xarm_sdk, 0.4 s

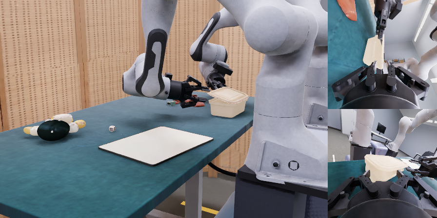R 389 -306 63, -66 68 -32, 55 73 40, 85. L 407 -142 90, -65 -74 -18, -24 -2 97, 34. Camera -232 1062 340, 56 -80 -22, -82 -57 0
right.set_servo_cartesian([389.2, -306.4, 63.3, 128.5, -59.2, -169.8])
right.set_gripper_position(849)
left.set_servo_cartesian([406.8, -142.1, 89.7, 100.4, -9.7, -43.3])
left.set_gripper_position(338)

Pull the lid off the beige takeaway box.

right.set_servo_cartesian([389.2, -306.4, 63.3, 128.5, -59.1, -169.8])
left.set_servo_cartesian([404.5, -146.9, 89.9, 100.2, -10.4, -44.7])
left.set_gripper_position(337)
